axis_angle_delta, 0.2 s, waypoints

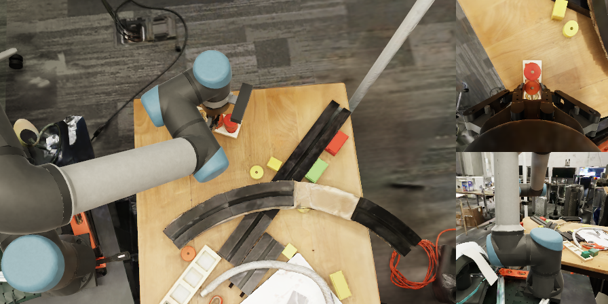R 456 285 64, 1 0 -100, -52 -86 0, 34. Camera 394 -101 1181, 6 25 -97, 98 -22 0

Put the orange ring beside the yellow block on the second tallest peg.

position: -0.1 0.0 -0.6; rotation: -0.43 0.90 -0.01 0.2; gripper: 0.0
